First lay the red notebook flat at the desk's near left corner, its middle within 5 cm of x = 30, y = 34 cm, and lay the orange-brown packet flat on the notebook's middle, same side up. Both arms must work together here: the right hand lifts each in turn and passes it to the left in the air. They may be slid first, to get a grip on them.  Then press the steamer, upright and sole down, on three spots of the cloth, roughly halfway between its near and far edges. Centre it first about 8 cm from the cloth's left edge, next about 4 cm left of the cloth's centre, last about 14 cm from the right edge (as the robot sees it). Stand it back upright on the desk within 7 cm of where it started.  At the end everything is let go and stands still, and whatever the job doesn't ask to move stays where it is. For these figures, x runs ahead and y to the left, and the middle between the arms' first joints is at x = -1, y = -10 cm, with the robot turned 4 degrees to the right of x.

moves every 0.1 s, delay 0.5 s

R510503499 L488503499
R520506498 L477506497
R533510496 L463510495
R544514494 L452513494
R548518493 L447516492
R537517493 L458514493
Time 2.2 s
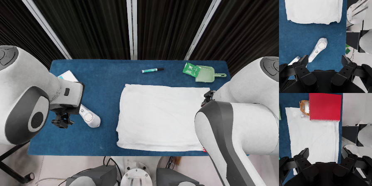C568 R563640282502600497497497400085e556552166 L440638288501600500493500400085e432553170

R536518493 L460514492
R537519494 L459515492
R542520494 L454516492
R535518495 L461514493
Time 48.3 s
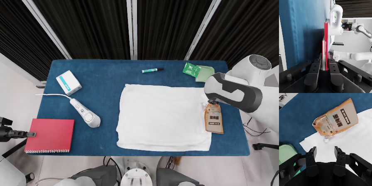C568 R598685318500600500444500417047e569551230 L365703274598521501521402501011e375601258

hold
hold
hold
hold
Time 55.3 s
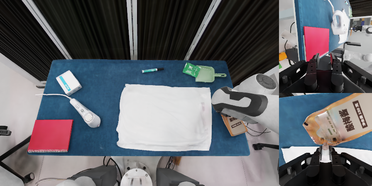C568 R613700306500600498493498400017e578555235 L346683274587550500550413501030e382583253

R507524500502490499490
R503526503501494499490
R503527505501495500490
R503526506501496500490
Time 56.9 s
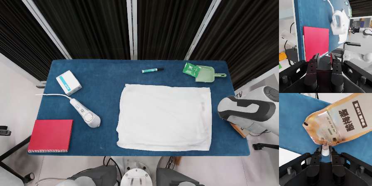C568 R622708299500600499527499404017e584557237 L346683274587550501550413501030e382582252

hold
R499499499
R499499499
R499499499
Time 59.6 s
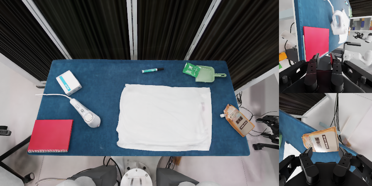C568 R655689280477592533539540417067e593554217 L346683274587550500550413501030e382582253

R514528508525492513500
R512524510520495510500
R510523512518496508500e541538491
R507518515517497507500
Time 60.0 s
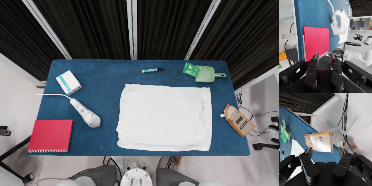C568 R664688273467583545539556427067e602558213 L346683274587550500550413501030e382582253

R504512517516497507500
R504509515515498506500
R505506513512499504500
R505505513511499504500
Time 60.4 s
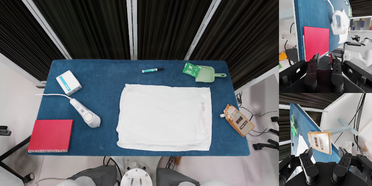C568 R666696271453569556537573442067e615567210 L346683274587550500550413501030e382582253

R505504513511499503500
R504504513511499504500
R504505512511499504500
R505505511510500503500
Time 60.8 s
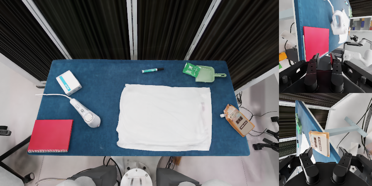C568 R666701272447559561534581452067e623575208 L346683274587550500550413501030e382582253

R505503510508501502500
R505500509507501501500
R504496509506501501500
R504494510505501501500
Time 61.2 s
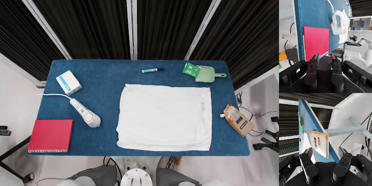C568 R666703273443553563533584457067e626580207 L346683274587550500550413501030e382582253

R504494510505501500500
R504495509505502500500
R503497508504502500500
R502499505503501501500
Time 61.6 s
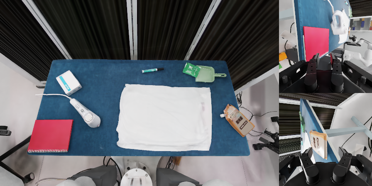C568 R666706273442550564531586461067e628583206 L346683274587550500550413501030e382582253

R501500503
hold
hold
hold
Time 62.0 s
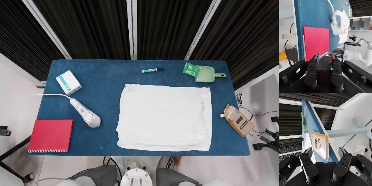C568 R667704274442549566531587463067e629584206 L346683274587550500550413501030e382582253

hold
hold
hold
R497503502505500504483
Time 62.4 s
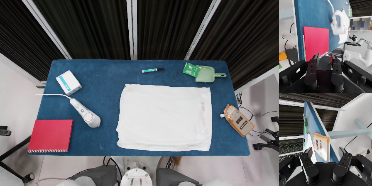C568 R667704275442547567530588465067e629585206 L346683274587550500550413501030e382582253

R494507505510501509483
R493512507515501513485
R494518509518502515500
R495521511520502517500
R496521512521502517500
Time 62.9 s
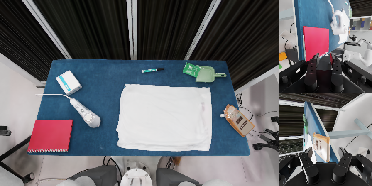C568 R667704276442546567530589465066e630586206 L346683274587550500550413501030e382582253

R496519515520502517500
R495517517519502516500
R498512514513501511500
R497507514508500506500
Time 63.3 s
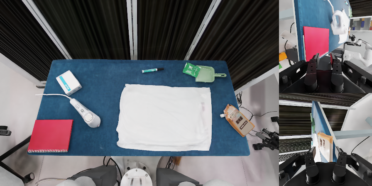C568 R664706277438530572519596477051e634594203 L346683274587550500550413501030e382582253

R497501513504500503500
R496496513
R495495511
R494496510
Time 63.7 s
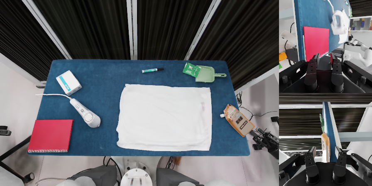C568 R661711280437504577502600497051e639611200 L346683274587550500550413501030e382582253

R492498509
R490500510
R489501510
R490502508
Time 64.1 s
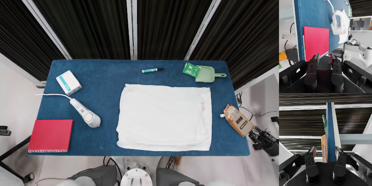C568 R660713284437496578498600503051e640618199 L346683274587550500550413501030e382582253

R491502506
R492502504
R493502503
R494502503498500499460
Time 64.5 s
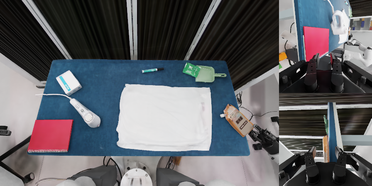C568 R660711286437495577498600504051e640618200 L346683274587550500550413501030e382582253

R494502503498500499460
R494501503498500499460
R495500502498500500466
R497498500499500500481
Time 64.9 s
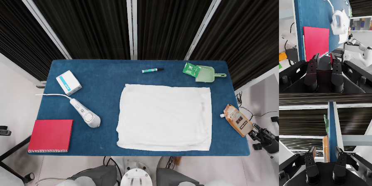C568 R659711287437495577497600505051e640618201 L346683274587550500550413501030e382582253

R498496499499499500490
R499496498499499499490
R500496498499499499490
R500496498
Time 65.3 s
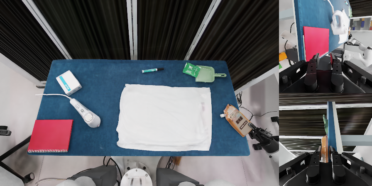C568 R658713288437496578497600504015e640618201 L346683274587550500550413501030e382582253

R500498498
hold
R499501499
R499502499
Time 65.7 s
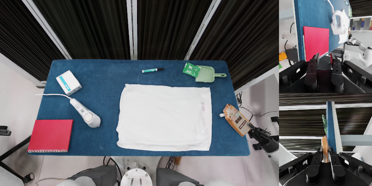C568 R657713288437496578498600503010e640617201 L346683274587550500550413501030e382582253

hold
hold
hold
hold
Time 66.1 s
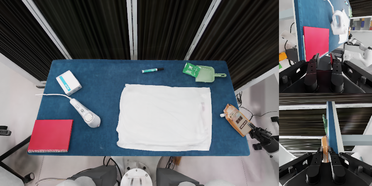C568 R658712288437497577498600502010e640616201 L346683274587550500550413501030e382582253

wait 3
R500488500 L506490504
R500477500 L513479508
R496463501 L524462515
R492453502 L535445520
R484447505 L543443520500498499530
R477446506 L548448518499498497530
R472448506 L549456514499498496529
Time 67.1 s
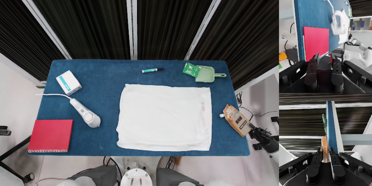C568 R657711288436497577498600502010e640615201 L346683274587550500550413501030e383582253

R478464503499503501490 L537471506499498496518
R476468504499503501490 L538480505499498495506
R474469504499503501490 L541485507498497494500
R470466506 L547487509498497493500
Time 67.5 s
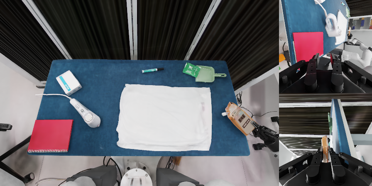C568 R655701289435497576499600503010e638607201 L353673280586550499550414499036e389575252

R477473505 L538489508498498495500
R473475506499501499490 L540489509498499495500
R469475506499499498490 L542489510499498495500
R463474508499498499490 L547489511499498495500
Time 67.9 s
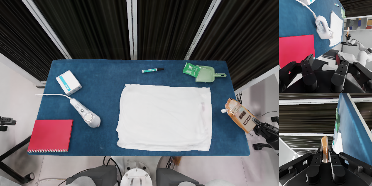C568 R648689290434496575498600503010e634594201 L364665284588547500547412498059e396567249

R472480506 L537490508499498496500
R469484506499499499490 L539490508498499496500
R465487506499497498490 L541490509498498496500
R459488508499496499490 L546490511498498495500
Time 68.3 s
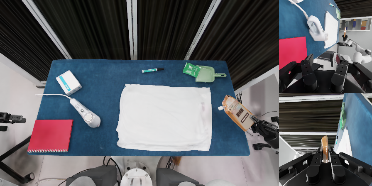C568 R640682292433495574497600504010e630586201 L375664286591541500541409499059e400564248

R468491507499497499490 L537491508499499496500
R465492508498496498490 L539491508499499496500
R463492508498495498490 L541490509499499496500
R458490509499494498490 L546490510498499495500
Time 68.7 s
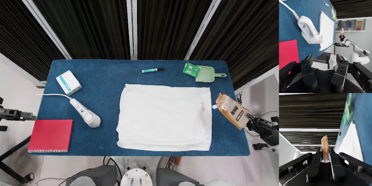C568 R630676294430495571496600504010e627580202 L386663289593536500536407499059e403562247

R467492508499496497490 L537490507498499496500
R465492508499495497490 L539490507498499496500
R463492508499495497490 L540490509498499496500
R458491508499494498490 L545490510498499495500
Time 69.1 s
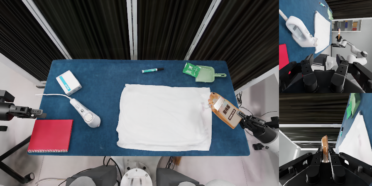C568 R619674295426494567495600503010e624577204 L397662292595531501531405499059e406560246

R468493507499496498490 L536491507498499497500
R466493508499496497490e482484514 L538491507498500496500
R464492509499495497490e481483515 L540490508498500496500
R458491509499494497490 L545489510498499495500
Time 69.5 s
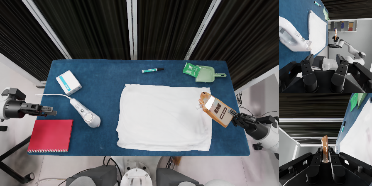C568 R608672297421494561495600503010e622574207 L408661295597525501525403499059e409558246

R467492508499496497490 L536490507498500497500
R465492508499495497490 L538490507498500497500
R463492508499495497490 L540489508499500496500
R458491509499494498490 L545489510499499495500
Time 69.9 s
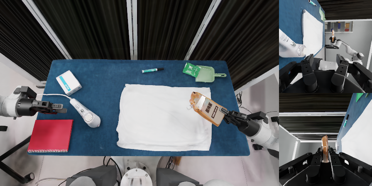C568 R597670298417494555495600503010e619571210 L419661297598520501520402499059e412557246

R468493508499496498490 L536490506498500496500
R465493508499495497490 L537491506498500496500
R463493508499495497490 L538490507498500496500
R458492509499494497490 L542490509498500495500
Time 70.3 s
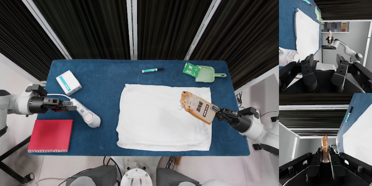C568 R586668300413494549495600503010e616569214 L430660300599515501515401499059e414557246

R467493508499496497490 L533491506498501497500
R465493508499495497490 L531491505498501497500
R464493508500495497490 L528491505498500498500
R459492509500494497490 L529491506498500497500
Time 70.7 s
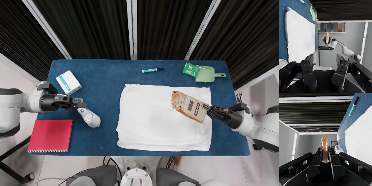C568 R574667302410494543494600502010e613567217 L441659303600509501509400499059e417557247

R468494508500496497490 L523492503
R465493508499495497490 L520492502
R463493509499494497490 L517493502498501499500
R458491509499493498490 L516493503
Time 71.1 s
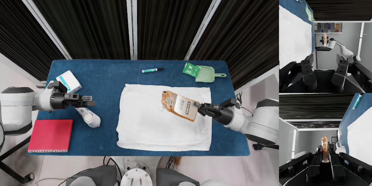C568 R563665303407494536494600502010e610565220 L451658305600504501504400498059e419557248

R468493508499495498490 L513493502
R465493509499495498490e480491513 L510494501
R464493510498495498490e480492513 L507494500
R458491511498494497490 L505494500
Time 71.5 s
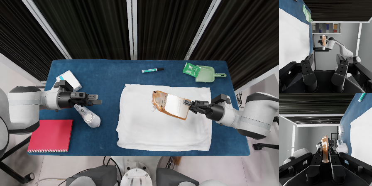C568 R552663305405494530495600502010e607564224 L457658307600501501502400498059e421557248

R468493509498495497490 L504494499
R466492510499494497490 L503494499
R466491511499494497490 L501495499
R464490514498494498490 L499497499
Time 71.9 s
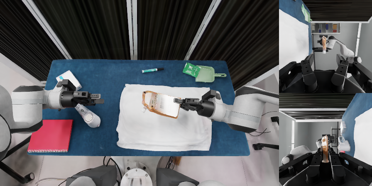C568 R541661306403494523494600502010e605564228 L460657308600501501501400499059e422557249

R471491514498496498490
R474491515499496498490
R478492515499497499490 L498501500
R481492515
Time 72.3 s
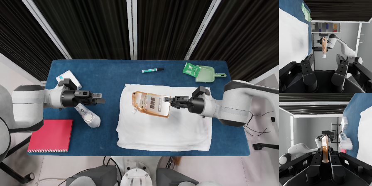C568 R530660307401495515495600502010e601563232 L461656308600501500501400500059e422556248

R483492516499498500490
R485493515
R490494515
R491494515498500500490
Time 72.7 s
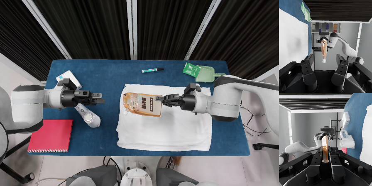C568 R520659308400496509496600501010e598563235 L461655307600501501501400500059e422555246

R492494515
R490493516498500501490
R489493516
R489494516499500501490
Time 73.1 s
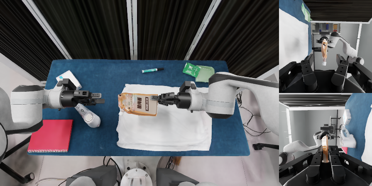C568 R515658308400497506497600501010e596563236 L461655307600501501501400500059e422555246

R492494515
R495495515
R497495515
R498495515
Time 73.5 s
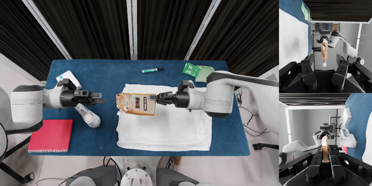C568 R513658308400497504497600501010e595563237 L461655307600501501501400500059e422555246

R498495515
R498495513
R498497509
R498499505
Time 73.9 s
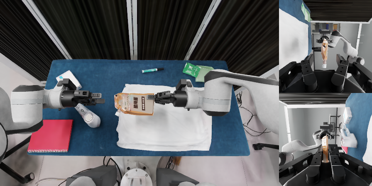C568 R511657309400498503498600501010e595563238 L461655307600501501501400500059e422555246

R499501502
hold
hold
hold
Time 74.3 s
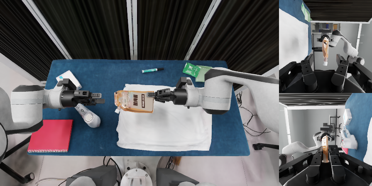C568 R511656311400498504498600500010e595563238 L461655307600501501501400500059e422555246

hold
R502499499
R501499498
R501500498
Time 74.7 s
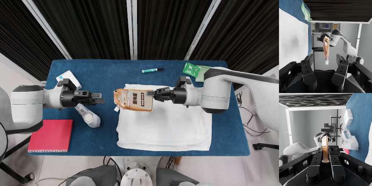C568 R511656313400496505496600499010e596564239 L461656307600501501501400501059e422556247

R501500498
R501500498
R501500498
R501500498 L512499500
R501500498 L523499500
R501500498 L535499501
R501500498 L540499501
R501500498 L539501500
R501500498 L529502499
R501500497 L523501498499497502500
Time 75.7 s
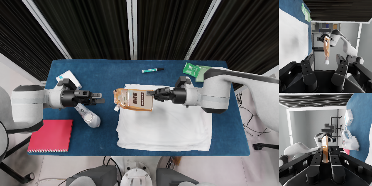C568 R511656313400496505496600500010e597565239 L461656308600501501501400500059e422556247

R501500497 L519500498499497502500
R500500497 L518500498500497502500
R500500497 L517500498500497503500
R500500497 L515500497500497503500
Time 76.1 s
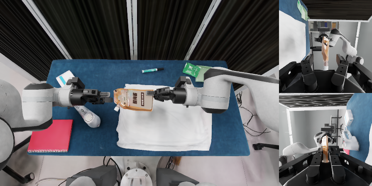C568 R511656313400496505496600500010e597565239 L471655308600499499499400500059e424556248

R499500497 L515500497500497503500
R499500497 L514499497500497503500
R500500498 L515499497500497503500
L514498496500498503500
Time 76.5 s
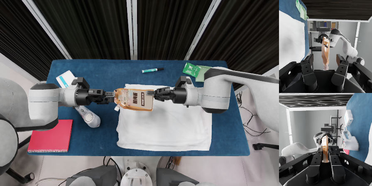C568 R511656313400496505496600500010e597564239 L476655309600498499498400500059e426556248

L511498496500498503500
L508498496500497503500
L506498497500497503500
L505499496500497503500
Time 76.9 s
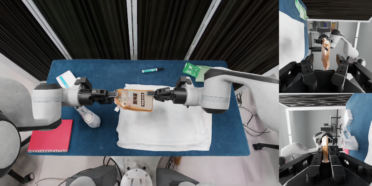C568 R511656312400497505497600500010e596564239 L479656309600498499498400500059e427556248

L505499496500497503460
L505498496500498503460
L503496496500499502460
L501496498500499502460
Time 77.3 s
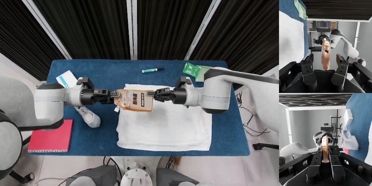C568 R511656312400496505496600500010e596564239 L481656309600497499497400500059e428556248

L499498500500499501469
L499502500499500501481
L499503500499500500484
L499503501499500500484
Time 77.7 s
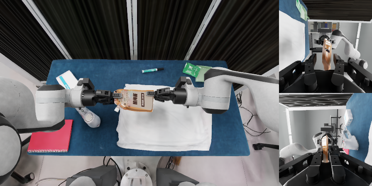C568 R511656312400496505496600500010e596564239 L482656308600499500499400500038e428555247

L499503501499500500484
L499503501
L499503501
L499503501
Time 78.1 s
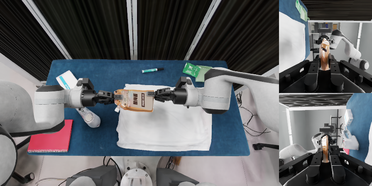C568 R511656312400496505496600500010e596564238 L482655308600501502501400499017e429553244

L499503501
L499503501
L499503501
L499502501
L499502501
L499502501
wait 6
R500498501
R500498501
R500498501
R500498501
R500498500
hold
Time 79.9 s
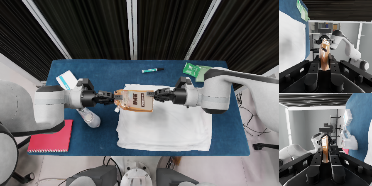C568 R511657312400497505497600500010e596564239 L482655308600501502501400500017e429553244

hold
R500499500500500501528
R500499500500500501528
R500499500500500501528
R500501500499500500517
R501504500499500499506 L501495499
R501504499 L501493499
R501504499 L501493499
R500504499 L501494498
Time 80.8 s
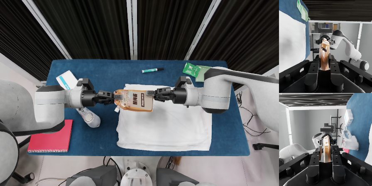C568 R511656312400496504496600501027e596564239 L482656308600501502501400500017e429554245

R500504499 L501494497
R499504499 L502494497
R499504499 L502494497
R499503498 L501495497
